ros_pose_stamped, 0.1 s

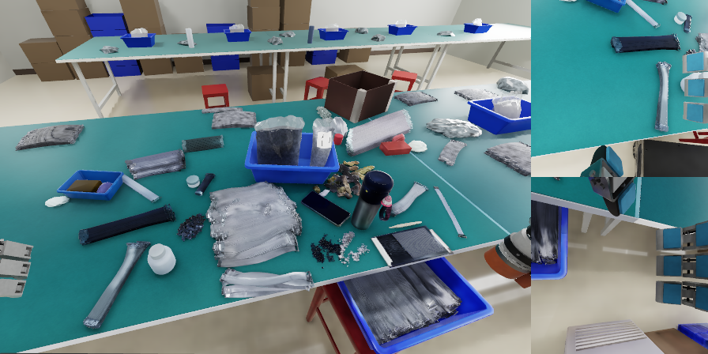R 503 -791 120, 5 4 -100, 30 95 5, 42, tips -99 -62 138, -102 -116 138, -77 -133 135, -51 -150 132. L 289 569 192, 30 18 -94, 68 -73 7, 101, tips -103 47 144, -131 166 143, -104 184 141, -72 195 139. Base. Head 0 41. Camera 126 1 652, 75 0 -66, 0 -100 1
right_pose: {position: {x: 0.5033, y: -0.7910, z: 0.1197}, orientation: {x: 0.151, y: 0.988, z: 0.024, w: 0.023}}
right_gripper: {position: 0.0416}
right_thumb: {thumb_x: -0.0993, thumb_y: -0.0619, thumb_z: 0.1382}
right_index: {index_x: -0.1024, index_y: -0.1161, index_z: 0.1377}
right_middle: {middle_x: -0.0768, middle_y: -0.1332, middle_z: 0.1346}
right_ring: {ring_x: -0.0507, ring_y: -0.1496, ring_z: 0.1317}
left_pose: {position: {x: 0.2891, y: 0.5692, z: 0.1922}, orientation: {x: -0.913, y: -0.369, z: -0.173, w: 0.029}}
left_gripper: {position: 0.1009}
left_thumb: {thumb_x: -0.1025, thumb_y: 0.0472, thumb_z: 0.1442}
left_index: {index_x: -0.1313, index_y: 0.1657, index_z: 0.1430}
left_middle: {middle_x: -0.1036, middle_y: 0.1836, middle_z: 0.1414}
left_ring: {ring_x: -0.0721, ring_y: 0.1946, ring_z: 0.1390}
base: {forward: 0.0000, left: 0.0000, turn_left: 0.000}
head: {pan: 0.000, tilt: 0.717}

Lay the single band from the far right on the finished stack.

right_pose: {position: {x: 0.5034, y: -0.7910, z: 0.1198}, orientation: {x: 0.150, y: 0.988, z: 0.024, w: 0.023}}
right_gripper: {position: 0.0431}
right_thumb: {thumb_x: -0.0993, thumb_y: -0.0626, thumb_z: 0.1377}
right_index: {index_x: -0.1018, index_y: -0.1153, index_z: 0.1374}
right_ring: {ring_x: -0.0505, ring_y: -0.1493, ring_z: 0.1316}
left_pose: {position: {x: 0.2889, y: 0.5690, z: 0.1923}, orientation: {x: -0.913, y: -0.368, z: -0.173, w: 0.029}}
left_gripper: {position: 0.1022}
left_thumb: {thumb_x: -0.1024, thumb_y: 0.0473, thumb_z: 0.1441}
left_index: {index_x: -0.1308, index_y: 0.1649, index_z: 0.1432}
left_middle: {middle_x: -0.1032, middle_y: 0.1828, middle_z: 0.1415}
left_ring: {ring_x: -0.0717, ring_y: 0.1937, ring_z: 0.1391}
base: {forward: 0.0049, left: 0.0040, turn_left: 0.019}
